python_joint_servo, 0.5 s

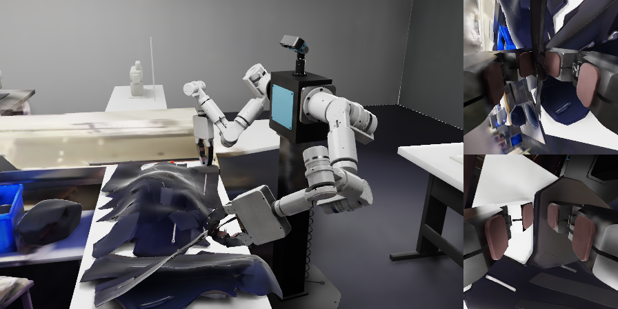R joints 140 -103 -59 -103 136 -141 -64, 329 -447 16, -3 10 -99, -26 96 11, 33. L joints -118 -43 72 -76 -88 100 147, 602 561 181, 46 -70 -55, -35 43 -83, 14. Camera 943 1677 879, -32 -88 -34, -94 34 0
right.servo_j([2.451, -1.799, -1.028, -1.796, 2.373, -2.454, -1.120])
right.gripper.move(0.033)
left.servo_j([-2.065, -0.757, 1.256, -1.322, -1.542, 1.746, 2.564])
left.gripper.move(0.014)

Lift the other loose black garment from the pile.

right.servo_j([2.435, -1.806, -1.022, -1.800, 2.381, -2.436, -1.119])
right.gripper.move(0.011)
left.servo_j([-1.961, -0.813, 1.248, -1.326, -1.456, 1.755, 2.698])
